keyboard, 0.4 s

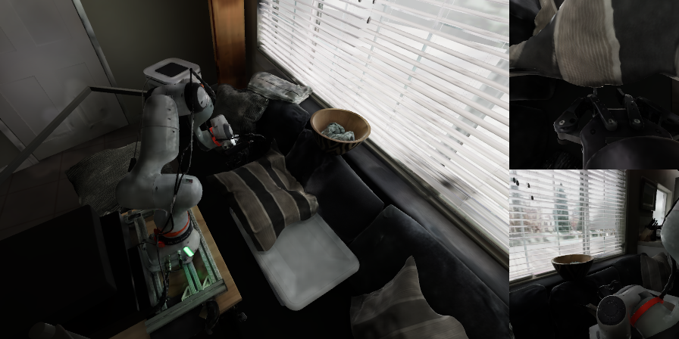R -73 1033 958, 37 87 -32, -83 15 -53, 48. Camera 1257, 0 73 68, 100 0 0

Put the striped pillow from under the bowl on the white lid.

> d20 r10 s36 i2 e1 j3
